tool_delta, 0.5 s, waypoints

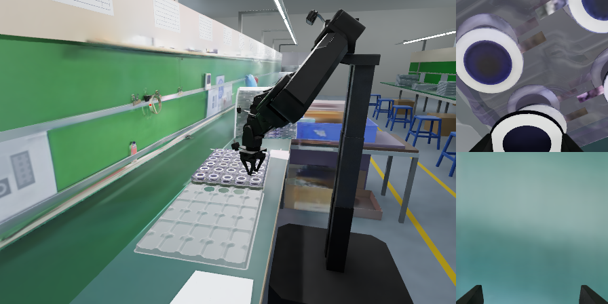R 125 347 1513, -26 96 1, 8 1 100, 57. L 99 404 1003, 1 100 -2, 67 1 75, 38. Camera 472, 0 31 95, 100 0 0

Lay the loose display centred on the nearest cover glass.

R500500500500500500499 L505432494499502506496
